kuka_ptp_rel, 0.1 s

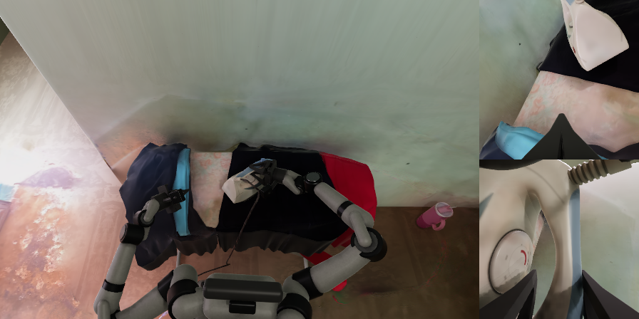R joints 48 142 67 -112 25 -37 6, 476 -29 149, 31 92 -25, 25 18 95, 37. L joints 48 64 84 -149 56 16 -53, 368 215 157, 62 -68 -39, -76 -41 -50, 0. Camera -91 22 1146, 52 0 -85, 5 -100 3

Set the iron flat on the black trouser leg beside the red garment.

R: PTP_REL {A1 -0.35, A2 -1.84, A3 -0.95, A4 0.24, A5 -0.54, A6 -1.54, A7 -0.90}
R: GRIP(0.0)
